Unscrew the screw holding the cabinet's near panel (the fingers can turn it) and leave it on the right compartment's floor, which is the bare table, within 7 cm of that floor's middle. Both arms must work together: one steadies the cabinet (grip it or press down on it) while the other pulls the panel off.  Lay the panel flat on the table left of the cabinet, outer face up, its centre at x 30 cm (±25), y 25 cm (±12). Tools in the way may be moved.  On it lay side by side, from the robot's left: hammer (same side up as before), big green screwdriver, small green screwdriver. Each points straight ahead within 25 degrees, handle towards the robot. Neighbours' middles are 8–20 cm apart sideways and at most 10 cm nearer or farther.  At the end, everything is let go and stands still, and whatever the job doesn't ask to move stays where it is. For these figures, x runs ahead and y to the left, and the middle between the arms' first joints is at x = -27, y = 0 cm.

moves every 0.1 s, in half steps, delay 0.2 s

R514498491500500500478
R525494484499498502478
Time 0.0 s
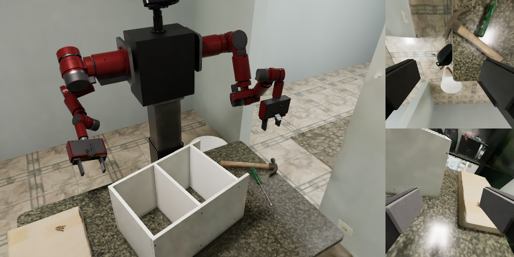C533 R400705481543539419421472445078e338672599 L600704567499600500411499454078e582682609

R549486468496496500471
R570482454495496502476
R586476455491494504488e496558389
R595472463485492506494e504552386
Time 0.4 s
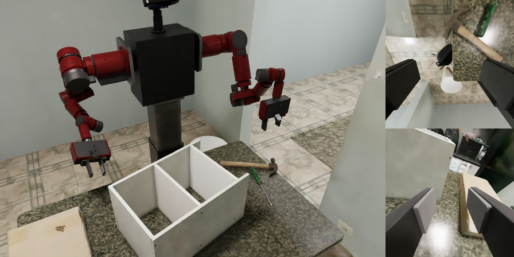C533 R407704476543539419422471445039e339678591 L600704567499600500411499454078e582682609

R587476499478484515500
R579476534471480521500
R564488575465480527500
R555492605463476530500e493470560
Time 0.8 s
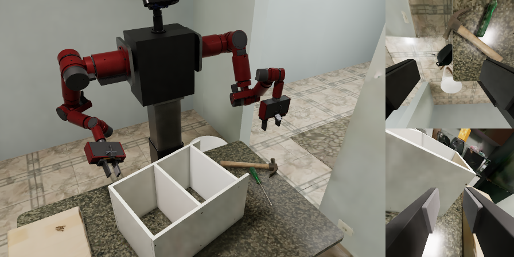C533 R424699471547533418428460443031e340687574 L600704567499600500411499454078e582682609

R556502612465476531500e474470531
R561500610461474529500
R571502600463470526500
R582506592464468521500
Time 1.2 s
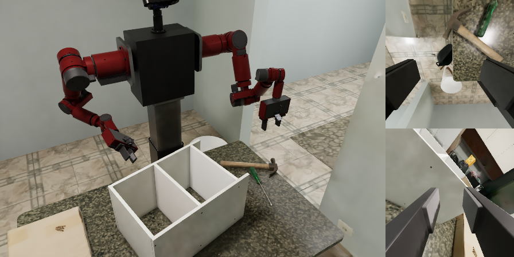C533 R438695491555519419450429449031e341683584 L600704567499600500411499454078e582682609

R595508581465468515500
R604512572467466511500
R607510567465466511500
R606508564466466509500
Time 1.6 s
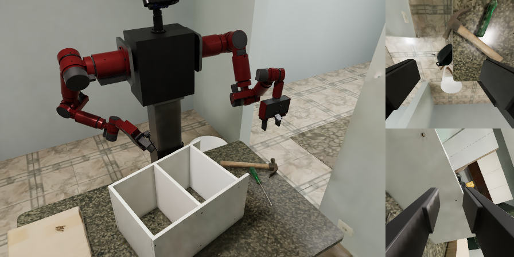C533 R459697513573506432476409466031e341686576 L600704567499600500411499454078e582682609

R592506557471470507500
R581506548474476506500
R557504533482484504500
R535502519489488503500
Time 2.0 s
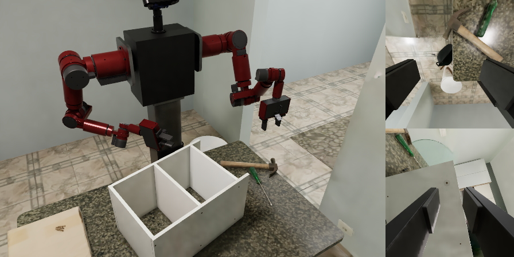C533 R478698526586499449488402482031e350692566 L600704567499600500411499454078e582682609

R516502509495494502500
hold
hold
hold
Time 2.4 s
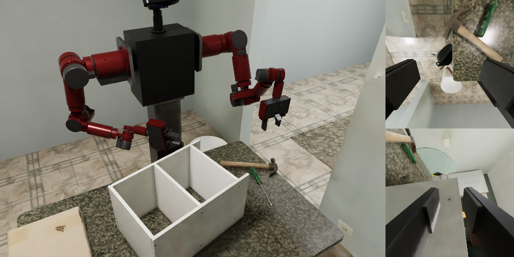C533 R487699531591496458492401491031e355694561 L600704567499600500411499454078e582682609

R504500497506500494495
R507500492512500486495
R514500483523500474494
R520498476532500463495
R525498470536500454493
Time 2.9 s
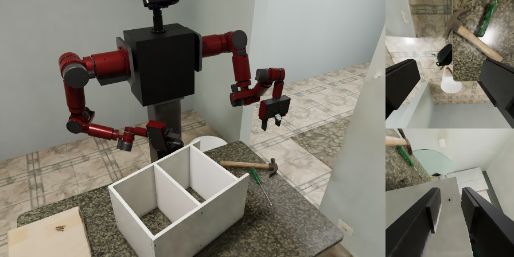C533 R488699529590492457482403482025e358695557 L600704567499600500411499454078e582682609

R530498466544498449494
R530496471538498455500
R525498475533500461500
R518498483524500472500
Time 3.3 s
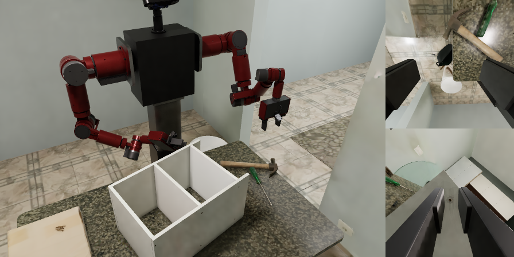C533 R492699523584476452454422457018e369697549 L600704567499600500411499454078e582682609

R514498491514500483500
R505498496507500492500
hold
hold
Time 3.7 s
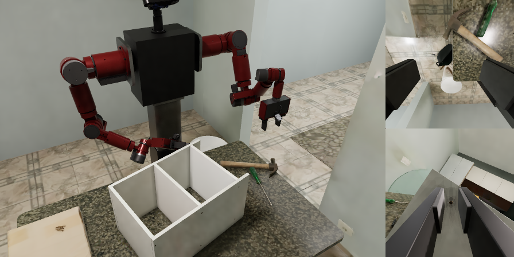C533 R496698519578467447438445444018e380696549 L600704567499600500411499454078e582682609

hold
hold
R503502495502500496500
R505502491506500494500
R509500491507500492500
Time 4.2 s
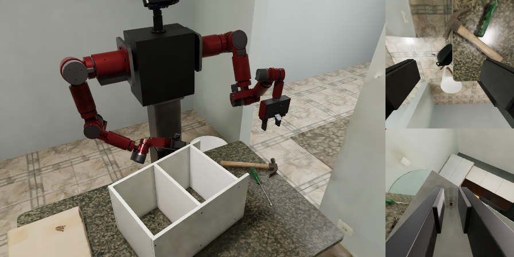C533 R496698519578467447438445444018e380696549 L600704567499600500411499454078e582682609

R511500488507500490500
R509500491506500494500
R506498497
R503498499500500500495
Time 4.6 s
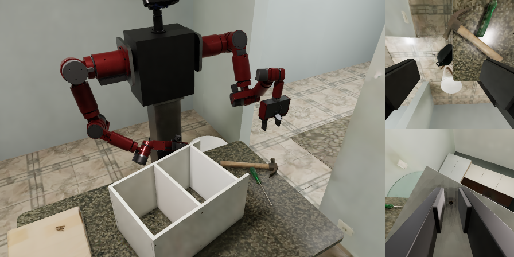C533 R498699517575465445435452442018e384696548 L600704567499600500411499454078e582682609

R500498500500500500495
R500500500500500500492
R500500500500500500493
R500500500500500500495
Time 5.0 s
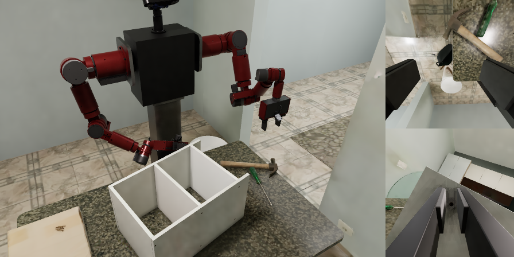C533 R498698516575465444435452441011e385696548 L600704567499600500411499454078e582682609

R500500500500500500495
R500500500500500500495
R500500500500500500495
R500500500500500500495
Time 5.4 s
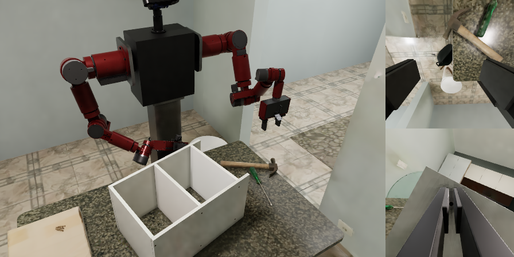C533 R498698516575465444435452441006e384696548 L600704567499600500411499454078e582682609

R500500500494500506505
R499500502489500512500
R499500502479500523500
R501500503470500534500
R499502502468500537500
R497502501467500537500
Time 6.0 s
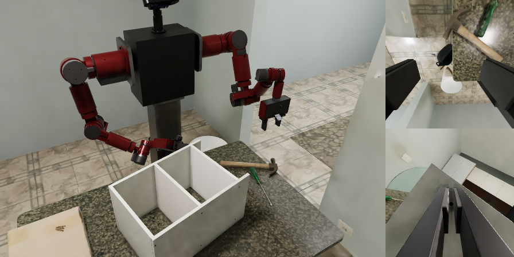C533 R499699517580469449443436449006e380696546 L600704567499600500411499454078e582682609

R497502501467500537500
R497502501468500537500
R496502500468500537500
R496502500468500537500
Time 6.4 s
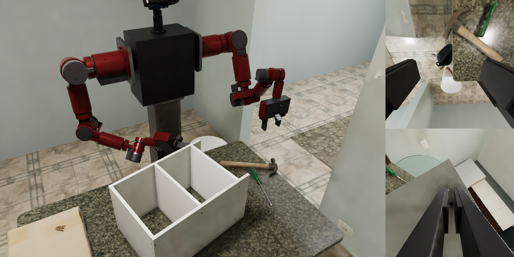C533 R499699517588483455467411469006e372696545 L600704567499600500411499454078e582682609

R498504499469500536500
R500504500471500532500
R500502500481502522500
R498500499491502513500
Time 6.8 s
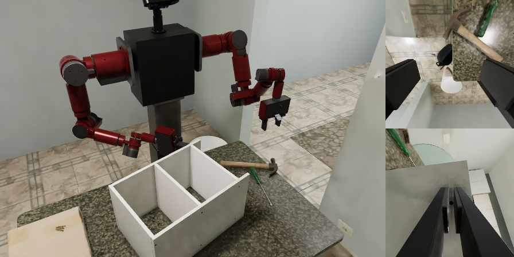C533 R499700517591498458495400495006e367697551 L600704567499600500411499454078e582682609

R500502500496500507514
R500500500500500500509
hold
hold
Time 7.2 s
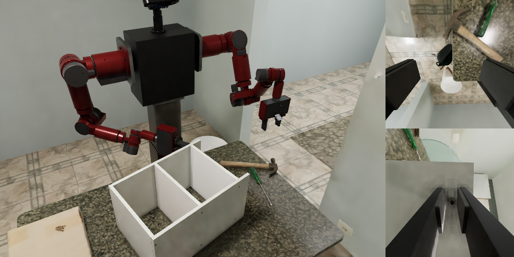C533 R499701517591503458504400502016e367697558 L600704567499600500411499454078e582682609

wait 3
R500500500505500496500
R497500501509500491500
R496498503517500482500
R495496504524500472500
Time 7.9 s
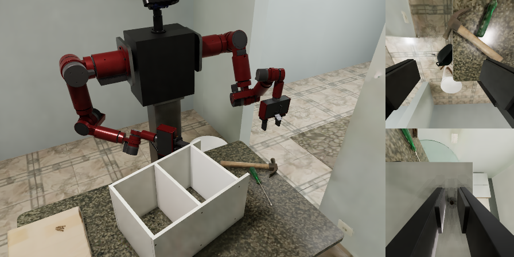C533 R499700517591502458502400500016e367697557 L600704567499600500411499454078e582682609

R497496505528498465500
R498496504532498463500
R501498503532500463500
R502498501534500459500
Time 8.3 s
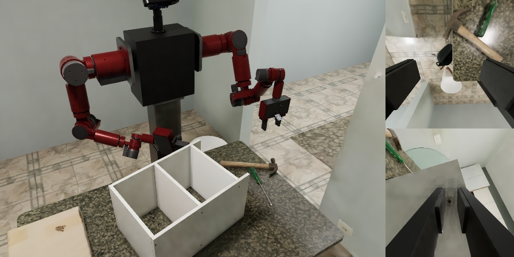C533 R497699518589489457477405478016e368696547 L600704567499600500411499454078e582682609

R504496502534498459500
R503498499535498460500
R504500497532500463500
R506500497530500466500
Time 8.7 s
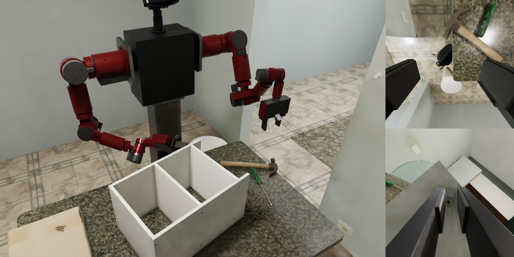C533 R497698517583473451449427454015e375696545 L600704567499600500411499454078e582682609

R508500498521500477500
R506500497512500486500
R503498499507500492495
R502498501501500498495
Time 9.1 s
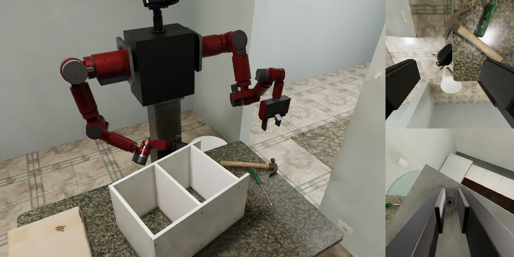C533 R498699516577466445436448443015e383696547 L600704567499600500411499454078e582682609

R500500500500500500494
R500500500500500500494
R500500500500500500495
R500500500500500500495
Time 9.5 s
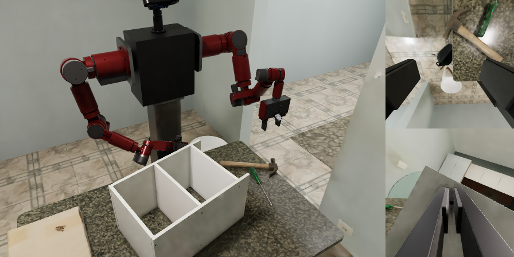C533 R498699516576465445435452441007e385696548 L600704567499600500411499454078e582682609

R500498500500500500495
R500500500494500506505
R501500503489500512500
R500500504478500524500
R498500504470500534500
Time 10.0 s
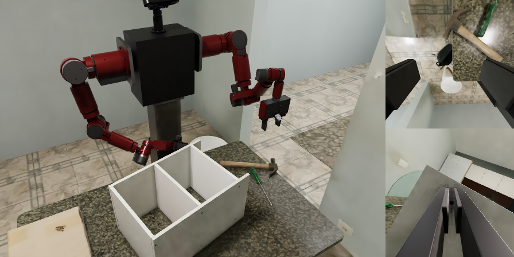C533 R498699516577466446436448443006e383696547 L600704567499600500411499454078e582682609

R496500503469500536500
R496500503467500537500
R497502501467500537500
R497502501468500537500
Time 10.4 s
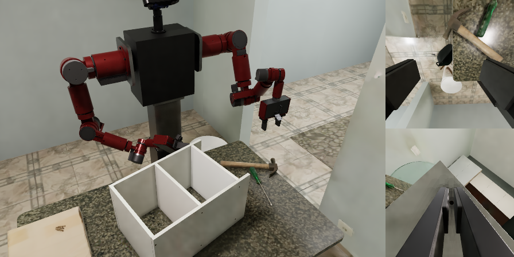C533 R499699517584474452451425455006e376696545 L600704567499600500411499454078e582682609

R496502500468500537500
R496502500468500537500
R498504499470502534500
R498504499471502532500
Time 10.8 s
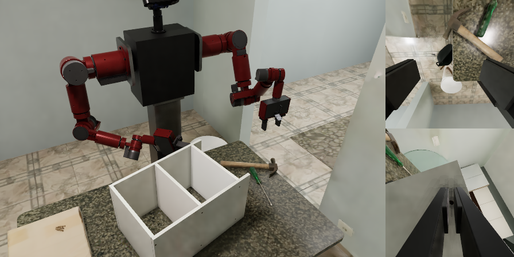C533 R498700518590488457477405478006e369696546 L600704567499600500411499454078e582682609

R498502499480500524500
R498502499491500513500
R499502502496500507500
R496500503
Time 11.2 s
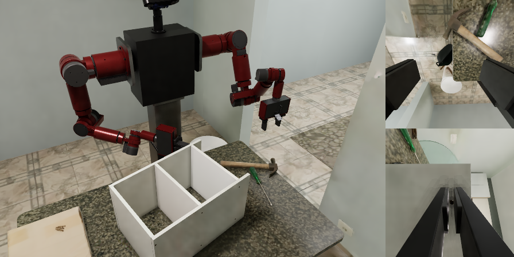C533 R498700518591502458502400501006e366697555 L600704567499600500411499454078e582682609

R495500504
R497502505e500498521
R498502504e501498519
hold
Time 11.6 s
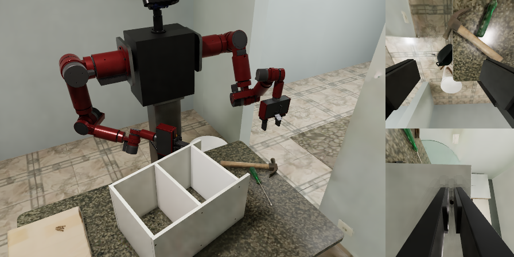C533 R498700518591503458504400502006e366697558 L600704567499600500411499454078e582682609

hold
hold
R500500500500500500514
R500500500500500500508
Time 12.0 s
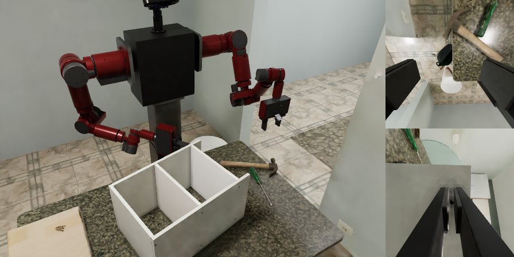C533 R497700518591503458504400502006e366696560 L600704567499600500411499454078e582682609

hold
hold
hold
hold
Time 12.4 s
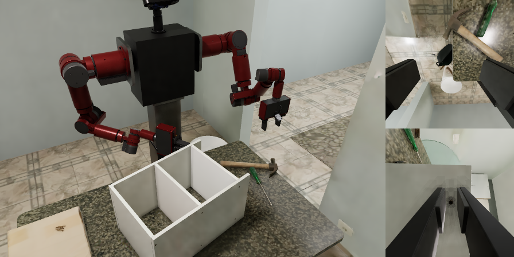C533 R497700518591503458504400502015e366696560 L600704567499600500411499454078e582682609

hold
R501500498
R502500496
R504500497
R504500497
R502500496500500500495
R501500498500500500495
R500498500500500500494
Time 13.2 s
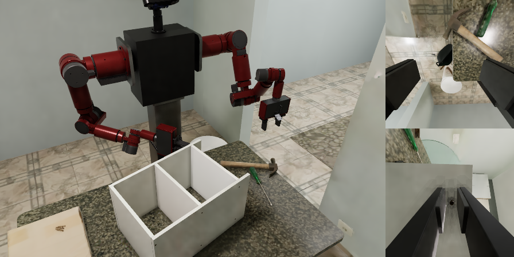C533 R498701518591503458504400502013e367696560 L600704567499600500411499454078e582682609

R500498500500500500495
R500500500498500499495
R500500500498500499495
R500500500499500502495e503500511
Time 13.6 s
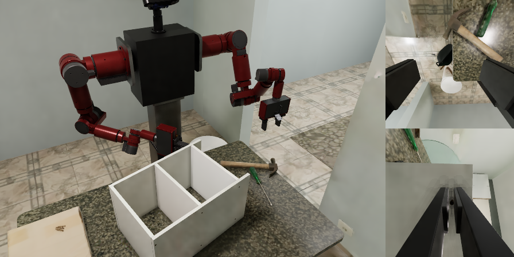C533 R498701518591503458504400501006e367696560 L600704567499600500411499454078e582682609

R498500504500500500505e500498516
R494498506
R494500506
R493502508
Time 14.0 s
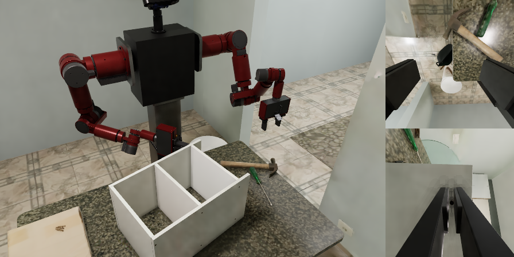C533 R498701518591503458504400502006e367696561 L600704567499600500411499454078e582682609

R495502504
hold
hold
hold
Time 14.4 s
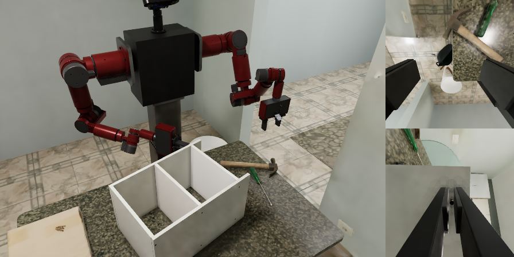C533 R497701519591503458504400502006e366696562 L600704567499600500411499454078e582682609

R498500504499500502508
R494500506
R489500512
R483500516
R464498503500500504500
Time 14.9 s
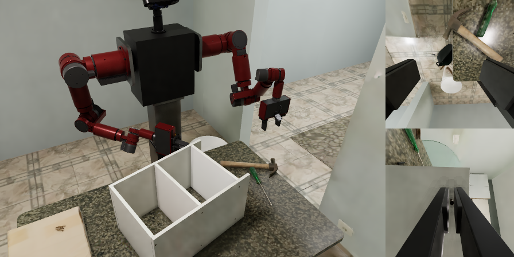C533 R496700520591503458504400502006e365696563 L600704567499600500411499454078e582682609

R451494490501500507500
R430488465499500511500
R414482445499500515500
R402480429500500516500
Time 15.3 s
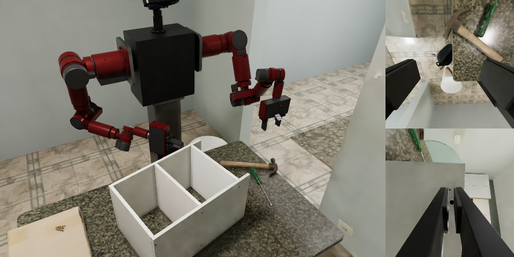C533 R487699519591507458508400502006e358694567 L600704567499600500411499454078e582682609

R396478419500502516500
R394472413498502517500e452490483
R395474416499502518500e442492453
R398474415496500520500
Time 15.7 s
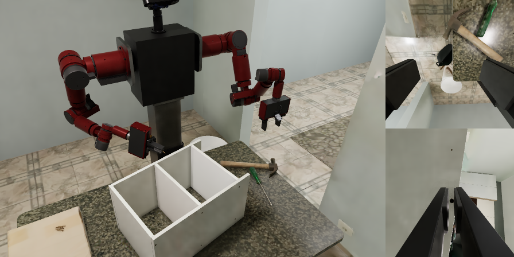C533 R469695507590517460519402502006e349691573 L600704567499600500411499454078e582682609

R400472416497500519500
R429466416498502524500
R458464418502502530500
R505450412500502538500
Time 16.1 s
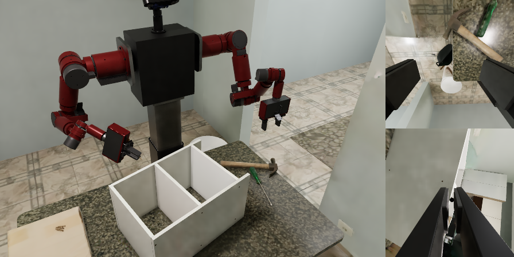C533 R447690489587529460532405502006e337689561 L600704567499600500411499454078e582682609

R540448413502504547500
R561450403496500554500
R571468398493494564500
R569488398490490565500
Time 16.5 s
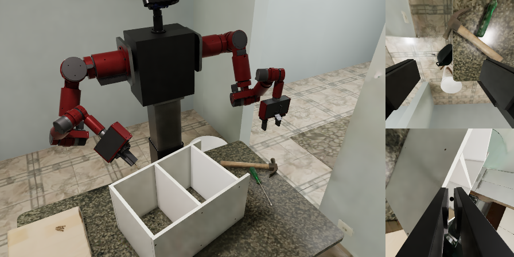C533 R447685471568563462566425496007e354686519 L600704567499600500411499454078e582682609

R558514402489486567500
R544542419494488553500
R535560439499490540500
R523582462503494524500
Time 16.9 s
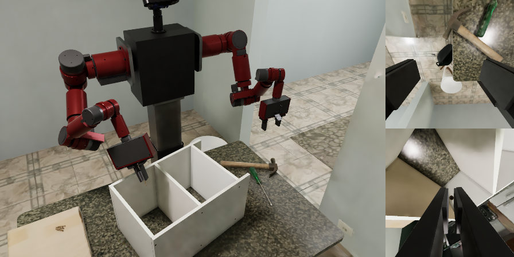C533 R458686452536585463593463504007e380665490 L600704567499600500411499454078e582682609

R518594480503496511500
R509608487507496508500
R508610489508496507500
R507608492506498506500
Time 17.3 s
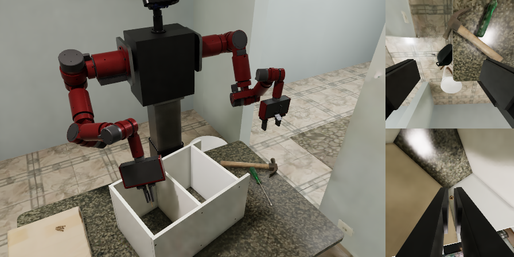C533 R464703442521591465598482510007e391661490 L600704567499600500411499454078e582682609

R506606494507498504500
R503600499505498503500e516508513
R501596503e516508513
R495584502
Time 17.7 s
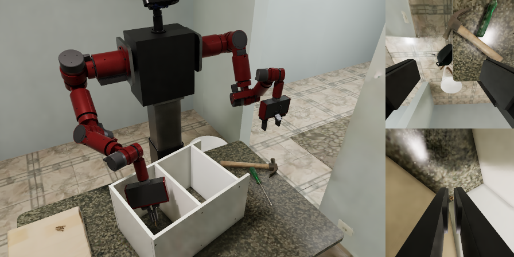C533 R466729439519593470598484512007e395666495 L600704567499600500411499454078e582682609

R494574506
R496554507
R497538505
R499522502
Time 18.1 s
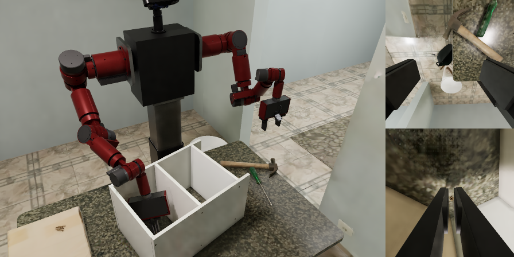C533 R466745439519594470598484512006e397668497 L600704567499600500411499454078e582682609

R498512504
R499506502502500501514
R498502499502500501514
hold
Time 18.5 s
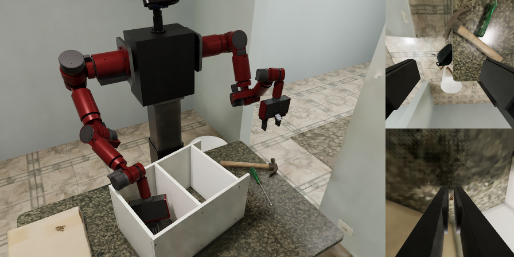C533 R465750440518594471598485512011e399668499 L600704567499600500411499454078e582682609

hold
hold
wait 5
R502490501 L497510494501490503482
R502478501 L492522485502480505482
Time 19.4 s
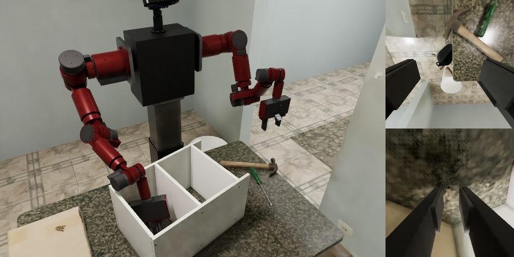C533 R465751440518594471598485512020e399668499 L600704567499600500411499454078e581682609

R500460496 L484542471502460508484
R501444494 L476558460503442511488
R501424494 L468576451506432515500
R500410496496500498500 L464590440508422515500
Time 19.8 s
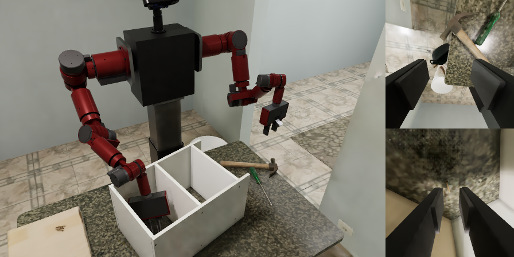C533 R466744440518594472598485512020e398667497 L599711562495600500425496434053e577682607

R498404499495502497500 L464582444507428513500
R495400502495502497500 L468572451506440510500
R493396505493502496500 L478550465504458509500
R491394509493504496500 L484530480502474505500
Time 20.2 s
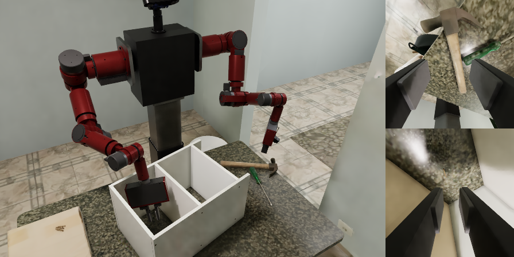C533 R465727441518594470598485511020e394664493 L593727551487599499468495406051e567683603

R491394509493504496500 L492514489502488501500
R491394509492504493500 L496504498
R492408507494502494500
R493424505495502497500
